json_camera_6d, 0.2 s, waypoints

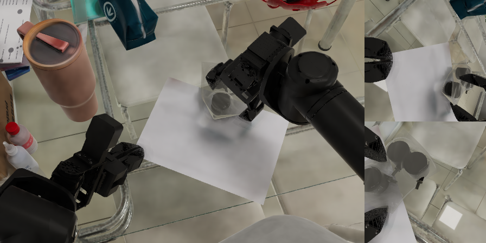R 101 -44 961, -15 28 95, 70 70 -10, 79. L -95 62 913, 42 -22 88, 81 53 -25, 0. Camera 863, 0 -43 -90
{"right": {"position": [0.101, -0.044, 0.961], "rotation": [0.696, -0.652, 0.302, 0.703, 0.704, -0.099], "gripper": 0.079}, "left": {"position": [-0.095, 0.062, 0.913], "rotation": [0.410, -0.821, -0.397, 0.812, 0.527, -0.252], "gripper": 0.000}}

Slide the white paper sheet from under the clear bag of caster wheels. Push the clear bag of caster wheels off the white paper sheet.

{"right": {"position": [0.130, -0.072, 0.973], "rotation": [0.694, -0.666, 0.274, 0.709, 0.698, -0.098], "gripper": 0.080}, "left": {"position": [-0.094, 0.064, 0.914], "rotation": [0.410, -0.822, -0.396, 0.812, 0.526, -0.251], "gripper": 0.000}}
